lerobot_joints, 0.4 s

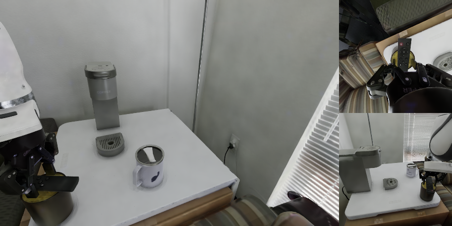R joints 46 26 -32 -139 35 158 40, 476 74 116, 1 -1 -100, 84 55 0, 58. Camera 408 -302 442, 77 46 -45, 54 -84 5
{"j1.pos": 46.1, "j2.pos": 25.5, "j3.pos": -31.6, "j4.pos": -138.8, "j5.pos": 34.7, "j6.pos": 158.2, "j7.pos": 40.3, "grip.pos": 66}

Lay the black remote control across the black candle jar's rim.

{"j1.pos": 54.5, "j2.pos": 16.7, "j3.pos": -42.2, "j4.pos": -141.6, "j5.pos": 23.5, "j6.pos": 153.1, "j7.pos": 48.3, "grip.pos": 69}
